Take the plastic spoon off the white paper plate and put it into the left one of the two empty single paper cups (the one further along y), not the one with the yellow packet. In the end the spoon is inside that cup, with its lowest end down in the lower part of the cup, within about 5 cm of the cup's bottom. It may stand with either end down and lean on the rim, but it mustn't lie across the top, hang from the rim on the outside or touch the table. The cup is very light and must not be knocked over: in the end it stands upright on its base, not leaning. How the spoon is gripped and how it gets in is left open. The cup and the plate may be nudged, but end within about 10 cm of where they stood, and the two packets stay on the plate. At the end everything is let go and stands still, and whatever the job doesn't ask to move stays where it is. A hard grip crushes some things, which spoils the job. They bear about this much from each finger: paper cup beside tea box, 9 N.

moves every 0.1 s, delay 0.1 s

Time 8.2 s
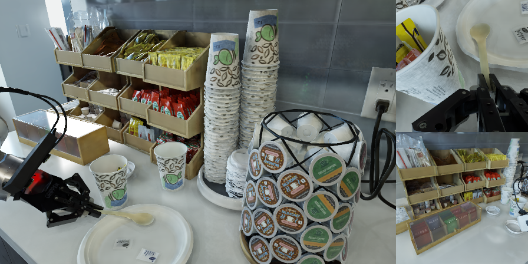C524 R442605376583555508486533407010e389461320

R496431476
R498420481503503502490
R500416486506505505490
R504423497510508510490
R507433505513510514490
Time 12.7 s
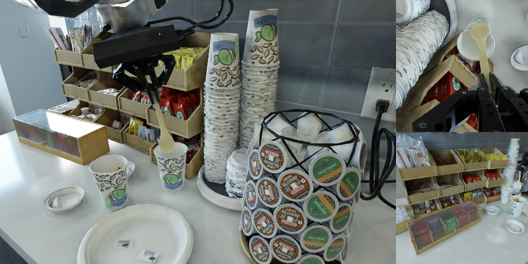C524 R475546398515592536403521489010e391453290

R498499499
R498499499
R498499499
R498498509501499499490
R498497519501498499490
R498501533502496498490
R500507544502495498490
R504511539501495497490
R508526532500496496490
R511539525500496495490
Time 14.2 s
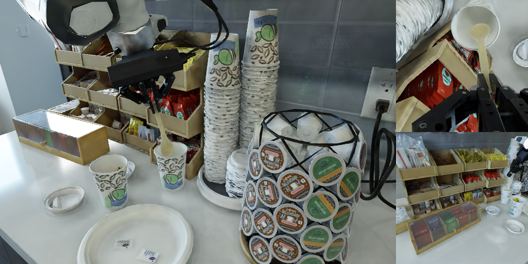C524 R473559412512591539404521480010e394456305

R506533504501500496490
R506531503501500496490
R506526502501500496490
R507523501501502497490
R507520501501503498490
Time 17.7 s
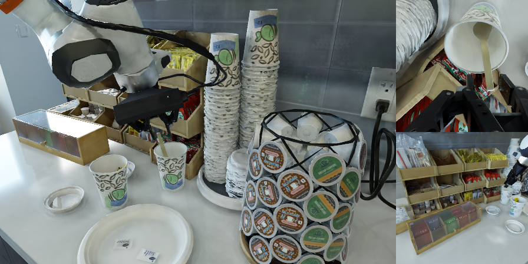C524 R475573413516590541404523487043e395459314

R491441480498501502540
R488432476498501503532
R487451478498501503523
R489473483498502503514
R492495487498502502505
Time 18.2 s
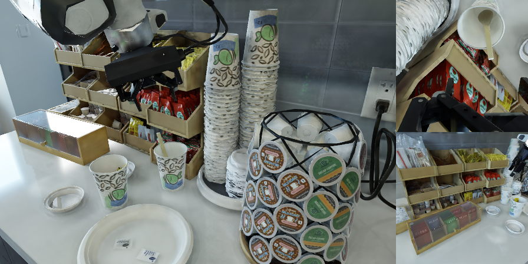C524 R474551410516589542404524486088e393455300

R495507491497502502500
R497510493496502502500
R498508495497502501500
R499505497497502501500
R500503498
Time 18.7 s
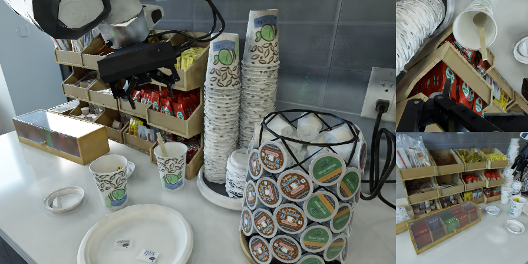C524 R473552408516590541404523486088e392454297

hold
hold
hold
R501499502
R501499502
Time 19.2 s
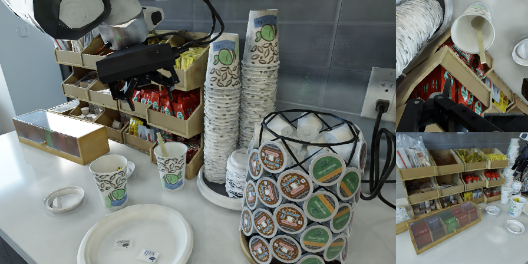C524 R473552407515591539403522487088e392454297

R501499502
R501499502
R501499502
hold
hold
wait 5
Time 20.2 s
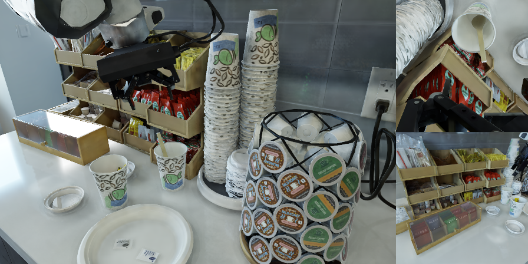C524 R473552407515591539403522487088e392454297

hold
hold
hold
hold
hold
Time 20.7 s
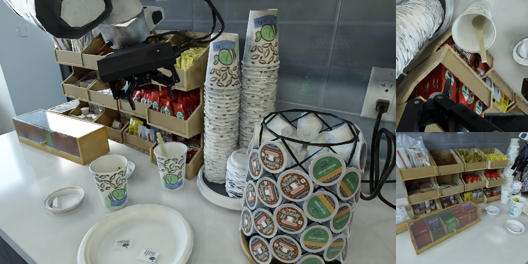C524 R473552407515591539403522487088e392454297

hold
hold
hold
hold
hold
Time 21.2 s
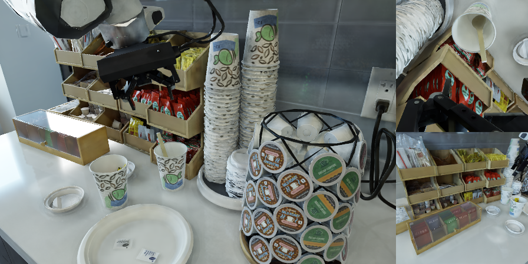C524 R473552407515591539403522487088e392454297

done
